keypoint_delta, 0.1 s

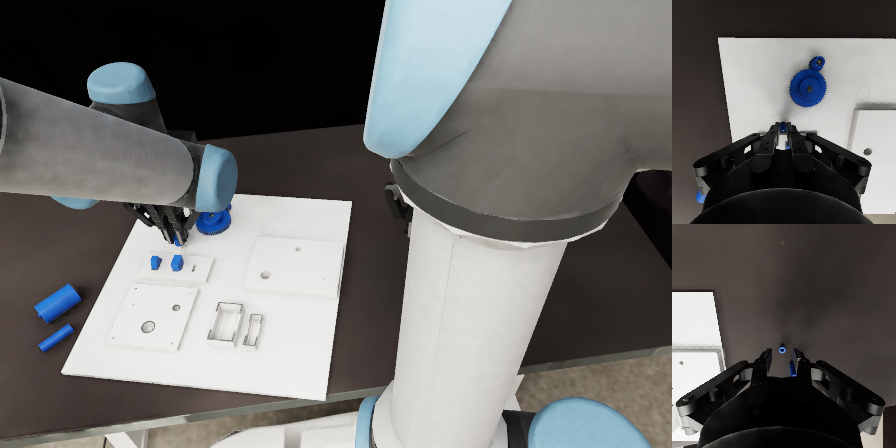R 127 645 584, -1 100 0, 99 0 -12, 34. L -284 663 595, 0 100 0, 99 0 -11, 12. Camera 708, -2 74 68, 100 2 0

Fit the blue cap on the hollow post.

R499514500505499499496499500 L500500500515500498485500502
